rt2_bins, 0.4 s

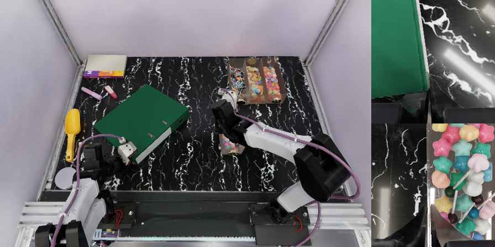R 328 -109 97, 74 7 -67, 6 -100 -4, 2. L 182 227 27, 52 -64 -57, -77 -64 1, 2. Camera -176 9 949, 51 2 -86, 1 -100 -2

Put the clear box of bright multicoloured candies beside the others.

0 156 153 127 129 129 129 255 128 128 128 128 128 128 255
